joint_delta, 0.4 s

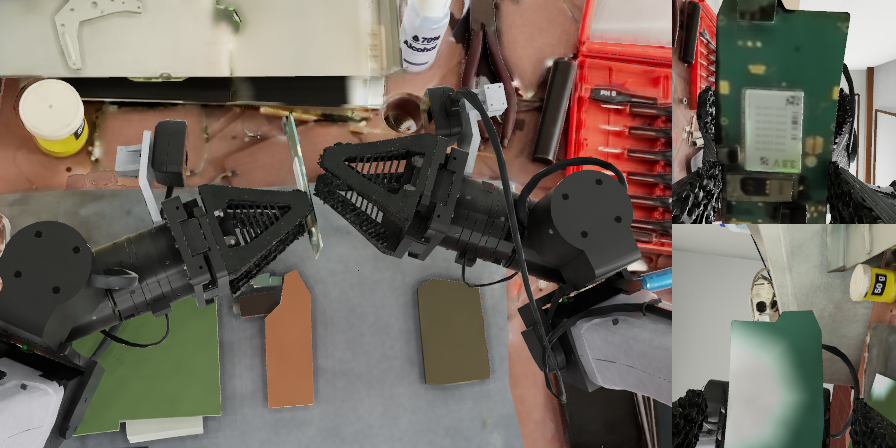R joints 24 118 50 71 -49 91, 385 1 154, 30 95 3, 5 1 -100, 73. L joints -22 109 38 71 45 -86, 352 33 154, 37 -93 0, -5 -2 100, 53. Camera 129 60 872, 29 -8 -95, -2 -100 8

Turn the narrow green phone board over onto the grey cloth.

R522511536471524487500 L500500500500500500490
